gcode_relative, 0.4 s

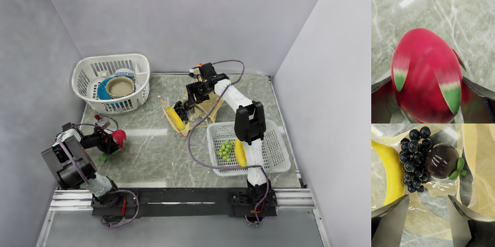R 468 -48 103, 29 51 -81, 52 -79 -31, 54. L 255 334 75, 51 -68 -52, -69 -69 23, 79. Camera -174 12 962, 51 -2 -86, -1 -100 1

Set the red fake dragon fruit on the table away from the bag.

T1 G91 G1 X0.1 Y0.0 Z-0.3 A0.0 B-0.2 C0.0 S54.9
T2 G91 G1 X-0.3 Y-0.8 Z-12.9 A0.1 B0.1 C0.0 S37.9
